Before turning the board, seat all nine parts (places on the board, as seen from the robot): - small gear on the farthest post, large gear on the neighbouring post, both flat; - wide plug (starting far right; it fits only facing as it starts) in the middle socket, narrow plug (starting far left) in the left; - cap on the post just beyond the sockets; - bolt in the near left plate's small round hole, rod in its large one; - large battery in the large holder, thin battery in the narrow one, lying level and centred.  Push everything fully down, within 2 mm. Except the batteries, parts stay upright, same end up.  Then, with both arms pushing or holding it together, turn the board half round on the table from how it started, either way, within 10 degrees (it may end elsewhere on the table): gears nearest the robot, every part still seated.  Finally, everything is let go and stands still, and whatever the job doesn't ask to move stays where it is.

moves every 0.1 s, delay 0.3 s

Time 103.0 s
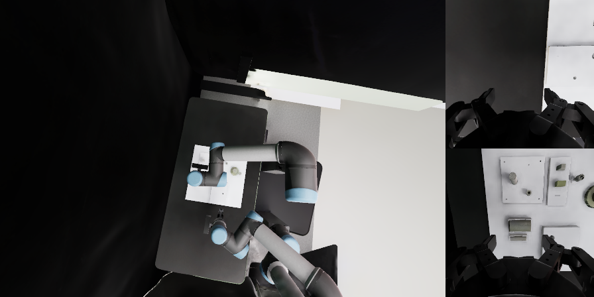C581 R463797249500600500599500483080 L492801185500600500517500599085

hold
hold
hold
hold
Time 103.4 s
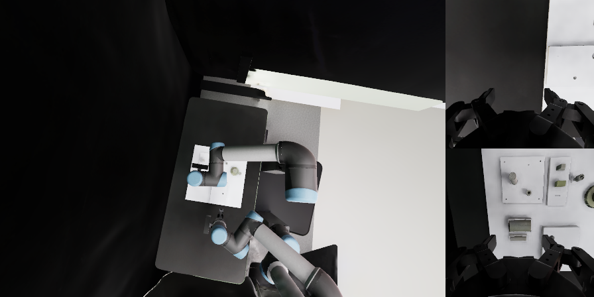C581 R463797249500600500599500483080 L492801184500600500517500599085

done
